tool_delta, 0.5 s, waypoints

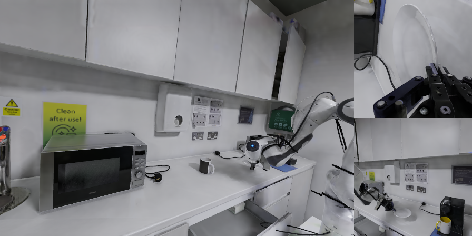R 625 394 1041, 47 59 66, -30 81 -51, 5. Camera 489, 1 9 100, 99 -10 0

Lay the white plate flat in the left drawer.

R537615318487492483495
